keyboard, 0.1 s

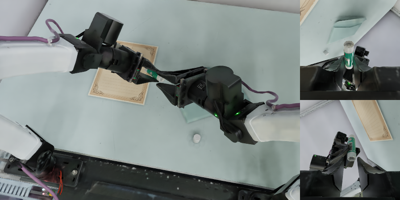R 35 552 384, -58 35 74, -3 89 -45, 30. L 14 565 408, 70 67 25, 41 -66 63, 19. Camera 689, 0 87 50, 100 0 0

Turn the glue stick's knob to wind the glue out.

R> f1 s1 x30 L> x19
